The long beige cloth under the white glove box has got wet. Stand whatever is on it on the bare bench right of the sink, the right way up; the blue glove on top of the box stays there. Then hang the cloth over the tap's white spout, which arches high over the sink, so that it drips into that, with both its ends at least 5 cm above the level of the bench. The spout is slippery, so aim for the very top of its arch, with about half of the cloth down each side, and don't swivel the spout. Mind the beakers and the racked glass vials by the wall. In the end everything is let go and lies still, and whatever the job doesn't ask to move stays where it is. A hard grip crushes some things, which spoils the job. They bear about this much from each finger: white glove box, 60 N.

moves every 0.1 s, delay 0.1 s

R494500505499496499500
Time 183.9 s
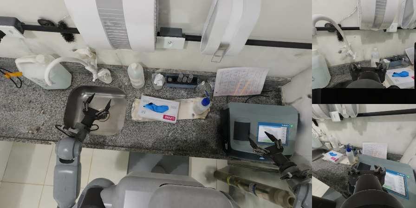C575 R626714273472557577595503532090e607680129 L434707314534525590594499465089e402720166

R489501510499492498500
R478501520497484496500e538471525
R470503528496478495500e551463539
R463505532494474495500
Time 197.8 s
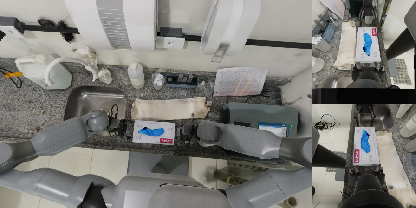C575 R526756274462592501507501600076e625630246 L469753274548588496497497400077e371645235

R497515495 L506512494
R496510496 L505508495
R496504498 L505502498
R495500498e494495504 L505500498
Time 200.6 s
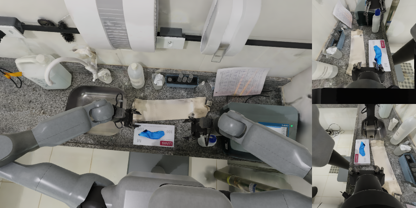C575 R536726282451587500504503600079e631616219 L484736293551586505500506400055e380635248

R523468527501501510500 L540499547506498500489
R528473526501502511505 L542503548506498499486
R532476524501501513500 L543507546506498499491
R537481522501501515500e522541480 L544511544506497500489
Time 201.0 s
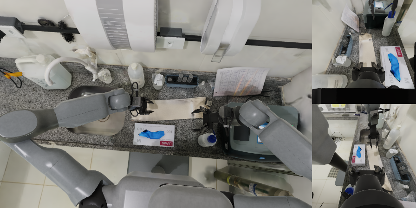C575 R546714291438579500502502600085e637625210 L502738311552585513503514401039e396632267

R541486522501502515500e520544484 L545514542505498500493
R535490518500502514500 L540519534503499500493
R531494515500502512500 L535522529503498499500
R520499509499501508500 L525522518e530511520
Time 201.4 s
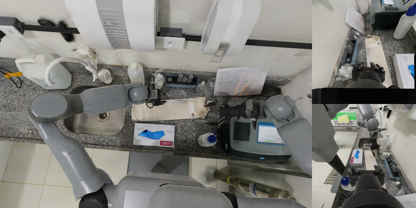C575 R560708297425566502502500600086e642636205 L519745324552583519505519402030e412636281

R513503505499501505500 L518520509e524508515
R505502501 L507511506
R502501500 L501504503
R500501498 L498500503
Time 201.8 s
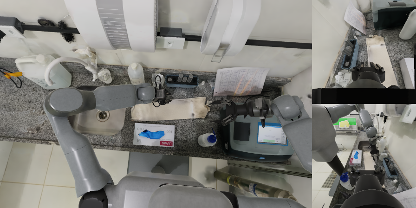C575 R563709299422563502503500600086e643639205 L524750326552583519505519402030e419639285

hold
R500502499
R500502499
R500502499
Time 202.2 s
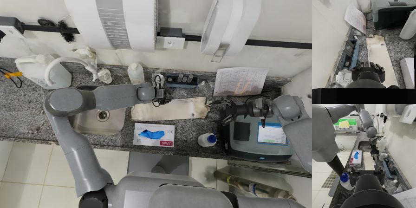C575 R563709299422562502503501600086e643640205 L523750326552583519506519402030e419639285

hold
hold
L504511502
L508522503
L509527500
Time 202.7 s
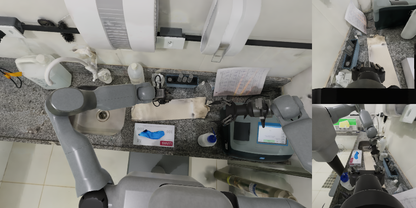C575 R563709299422562502503501600086e643640205 L525754327552583520506520402030e420641286

L506523501
L503516501
L501512500
L501508499500500500486
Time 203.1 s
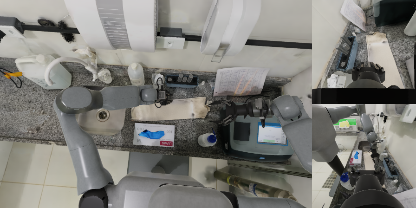C575 R563709298422562502503501600086e643640205 L526760328552583520506520402030e423646289

L501507499500500500486
L500506498500500501483
L500505497499501501490
L500505496499501501485
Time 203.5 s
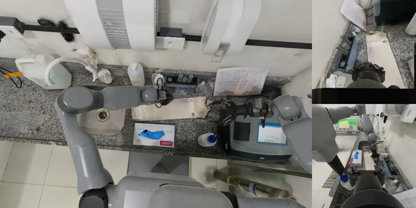C575 R563709298422562502503501600086e643640205 L527761328552583520506520402010e424647289

L499504498499500500490
L500504498500500500492
L500503498500500501492
L499502497499500501492
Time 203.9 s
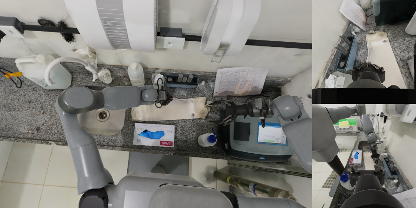C575 R563709298422562502503501600086e643640205 L527762328552583520506520402009e424647289

L499502497
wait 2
L499499499
L499497499
L499490497
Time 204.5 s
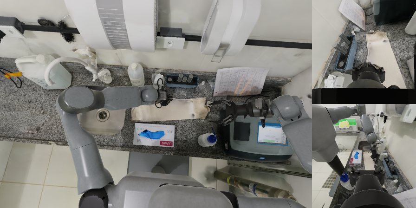C575 R563709298422562502503501600086e643640205 L526762328551584519505519402009e424646289

L499483496501501500492
L499473496
L500467495502501499492
L500458493503501498492
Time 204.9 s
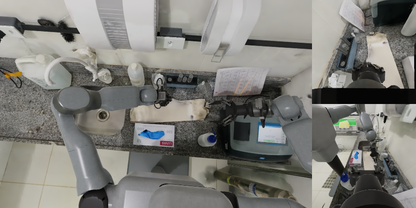C575 R563709298422562502503501600086e643640205 L525754325551584519504520402009e421641286

L500453491502501498492
L498445489502502499492
L497440488503502499492
L494437487504503499492
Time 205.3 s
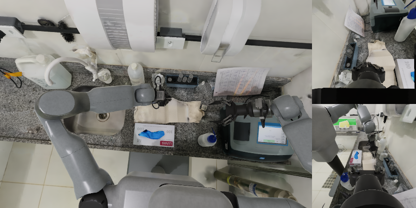C575 R563709298422562502503501600086e643640205 L522735320551584520503522402009e414629278

L491436485504503500492e482459466
L486436486505503500492e482458460
L481438487506504500492
L473441487506504501492
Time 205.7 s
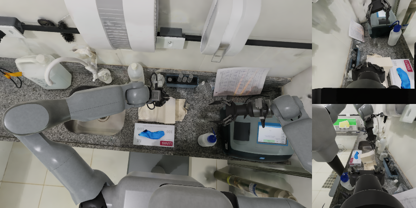C575 R563709298422562502503501600086e643640205 L515711314551583522498526403009e405616264

L469441486506505501492
L464444486507505501492e471482442
L460447487507505502492e472487440
L453450486507506503492
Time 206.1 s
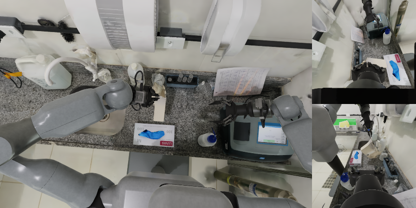C575 R563709298422562502503501600086e643640205 L500691307550583524490533406009e392611243

L450452487508505502492
L447456487508505503492
L445460486508505504492
L442463487508504504492
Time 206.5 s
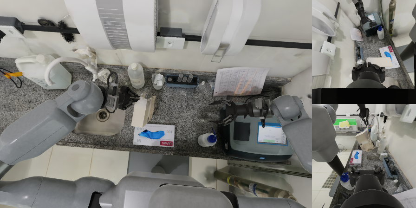C575 R563709298422562502503501600086e643640205 L476675301547584527480540410009e378619222

L440465487509504504492
L439468487509503504492
L438471487508503504492
L437474487508502505492e487551481
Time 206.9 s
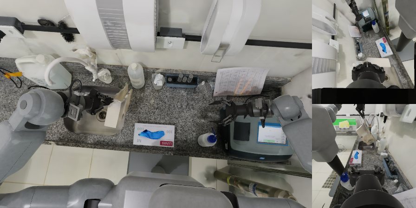C575 R563709298422562502503501600086e643640205 L450665294541585532472546416009e369635207

L436476487508502505492e498518458
L435478486508502506492
L427480486508499507492
L428481490507498507492e521479441
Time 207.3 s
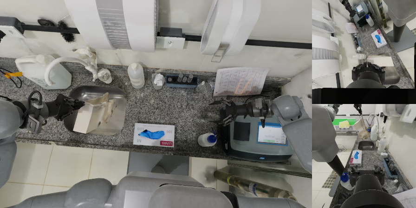C575 R563709298422562502503501600086e643640205 L423658289534585540464551422009e370640192

L432484492506499507492e521478454
L434484497506499507492
L437484502506498506492
L444486505505498505492e510484490
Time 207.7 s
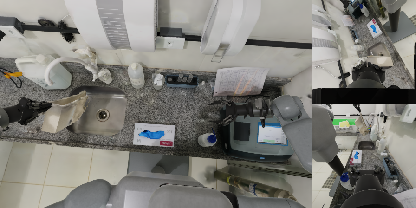C575 R563709298422562502503501600086e643640205 L397653287525585546459552425009e375634177

L450486506504498505492e511480493
L459489508502498505492
L465490509502499504492
L474491510502500503492e508480502
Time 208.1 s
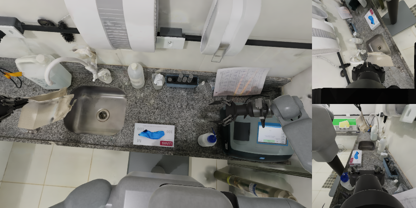C575 R563709298422562502503501600086e643640205 L380650290518585549456551426009e378628176

L480492510502499503492e512475500
L486494506501498502492
L492496504
L497496503e505491499
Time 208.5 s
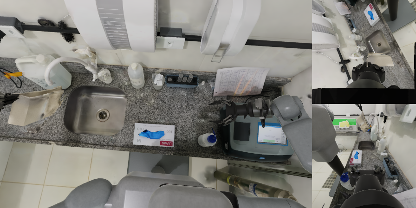C575 R563709298422562502503501600086e643640205 L374648293516585550457551426009e380622177

L500497502e505492498
L499497500
L500497501
L500497501
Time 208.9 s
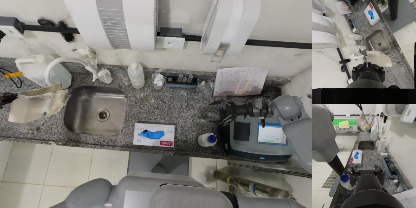C575 R563709298422562502503501600086e643640205 L374648293516585550457552426009e381621177

L501498501
hold
hold
hold
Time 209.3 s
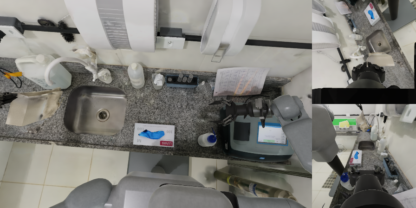C575 R563709298422562502503501600086e643640205 L374648293516585550456552426009e381621177

hold
hold
hold
hold
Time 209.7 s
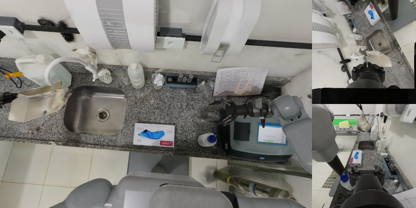C575 R563709298422562502503501600086e643640205 L374648294516585551456552427009e381621177

hold
hold
hold
hold
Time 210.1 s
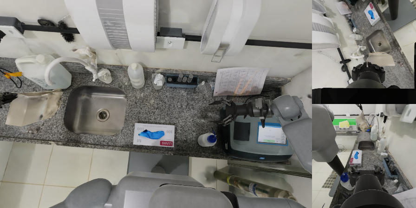C575 R563709298422562502503501600086e643640205 L374648294516585551456552427009e381621177

hold
hold
hold
hold
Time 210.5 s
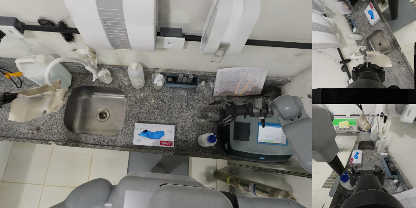C575 R563709298422562502503501600086e643640205 L374648294516585551456552427009e381621177

hold
hold
hold
hold
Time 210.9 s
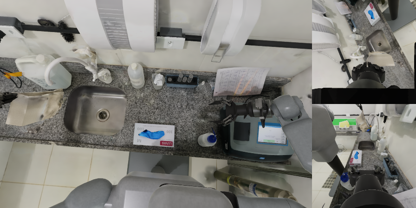C575 R563709298422562502503501600086e643640205 L374648294516585551456552427009e381621177

hold
hold
hold
hold
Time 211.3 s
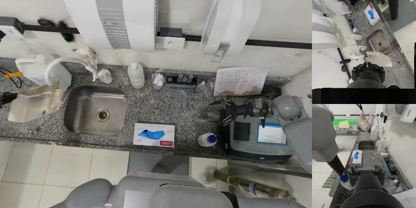C575 R563709298422562502503501600086e643640205 L374648294516585551456552427009e381621177

hold
hold
hold
hold
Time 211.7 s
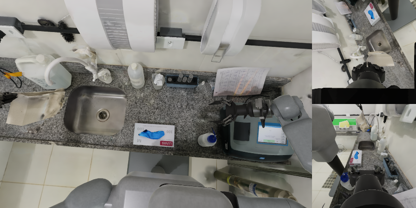C575 R563709298422562502503501600086e643640205 L374648294516585551456552427009e381621177

hold
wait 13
L501499501
L502499503
L506499508500501501492
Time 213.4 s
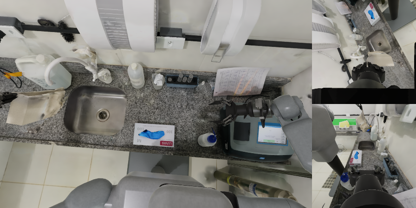C575 R563709298422562502503501600086e643640205 L375647294516585551456552427009e382620178

L508499511e505487507
L513499517e505484511
L514499520
L518498525499501499492
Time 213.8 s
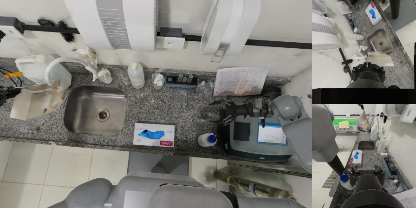C575 R563709298422562502503501600086e643640205 L379646299516585551455552427009e383616181

L519497529
L520498532
L520499532499500501492
L519498532498500502492
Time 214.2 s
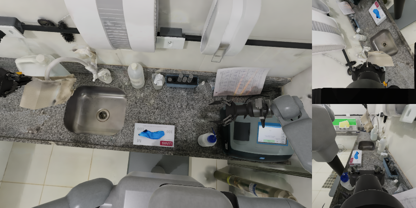C575 R563709298422562502503501600086e643640205 L388645312516585550454552427009e384609192

L518498531498500502492
L517500531497499503492
L516501530496499503492
L515501528495499504492e513484536
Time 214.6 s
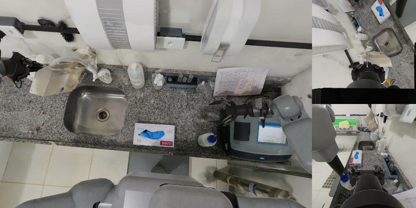C575 R563709298422562502503501600086e643640205 L396644324513588547452547425009e390601204

L513502527495499504492e514486536
L513504525495499504492
L511505523495499504492
L509507519496499503492
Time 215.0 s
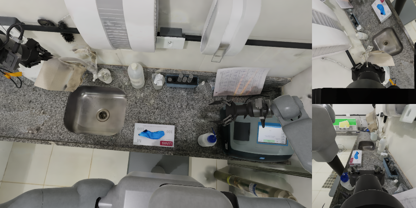C575 R563709298422562502503501600086e643640205 L402645334507591541450538422009e396595217

L508508517497499503492
L507508514
L507508512498500501492
L505507509
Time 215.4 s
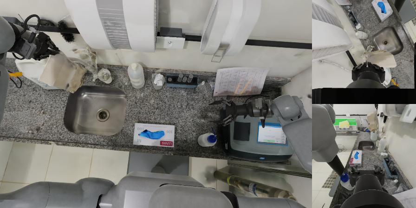C575 R563709298422562502503501600086e643640205 L405648340504593538449534421009e401593224

L504506507
L502504505
L501503503
L501502502
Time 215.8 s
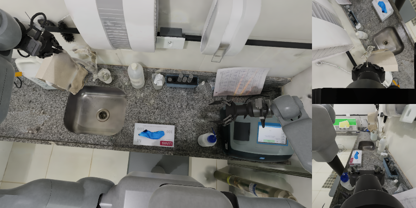C575 R563709298422562502503501600086e643640205 L407650341503593537449534421009e402593227

hold
hold
hold
hold
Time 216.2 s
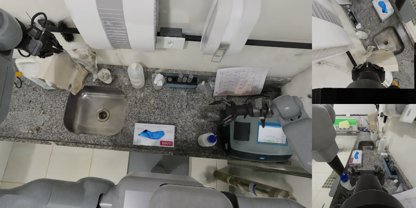C575 R563709298422562502503501600086e643640205 L407650342503593537449534421009e402593227

hold
hold
hold
hold
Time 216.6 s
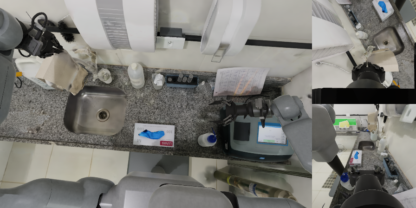C575 R563709298422562502503501600086e643640205 L407650342503593537450533420009e402593227

hold
hold
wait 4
L500501500500500500514
L500501500500500500507
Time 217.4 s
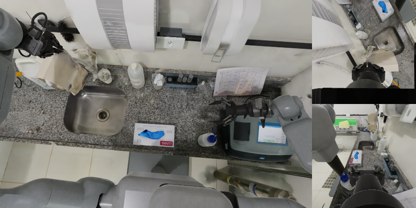C575 R563709298422562502503501600086e643640205 L407650342503593537450534420010e402593227

L499502499499500500520
L499503499499500500513
L498492497500500501510
L496480494
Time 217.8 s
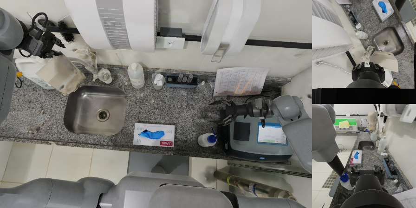C575 R563709298422562502503501600086e643640205 L407650342503593536450533420028e402593227

L493473490502500499500
L491473487503500498500
L486482472506500496500
L482489461508500494500
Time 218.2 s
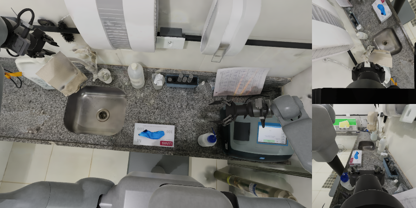C575 R563709298422562502503501600086e643640205 L404641337505592539450536421029e399594220

L479495447510501491507
L479496441512501490507
L480496443512501491508
L483497448511502492500
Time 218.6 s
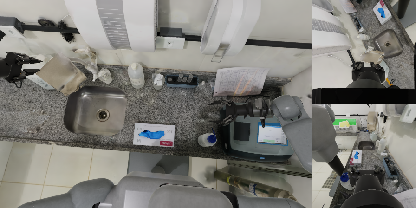C575 R563709298422562502503501600086e643640205 L393638313517583554456555429036e384609194

L489498464508502494500
L493499477505501496500
L497501489e502505487
L499501497e504498494
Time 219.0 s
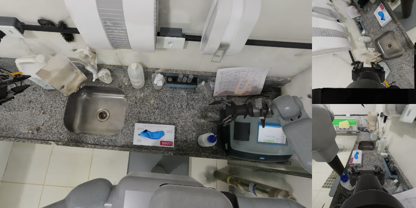C575 R563709298422562502503501600086e643640205 L389638303523577560459564435039e379622181

hold
L500502500
hold
hold
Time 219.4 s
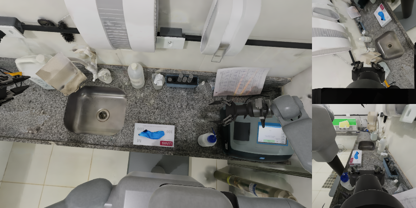C575 R563709298422562502503501600086e643640205 L389638303523577560459564435039e380621180

hold
hold
hold
hold
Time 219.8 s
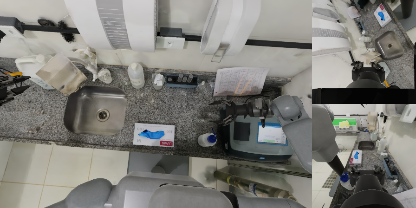C575 R563709298422562502503501600086e643640205 L389638303523577560459563435039e380621180

hold
hold
hold
hold
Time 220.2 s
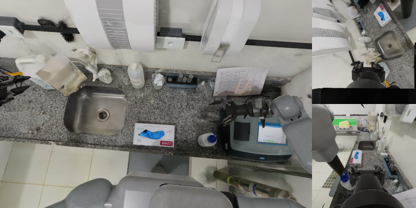C575 R563709298422562502503501600086e643640205 L389638303523577560459563435039e380621180

hold
hold
hold
hold
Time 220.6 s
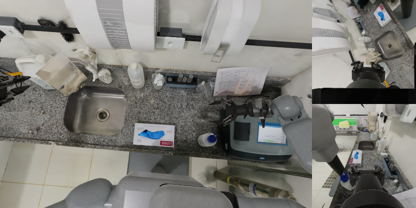C575 R563709298422562502503501600086e643640205 L389638303523577560459563435039e380621180

done
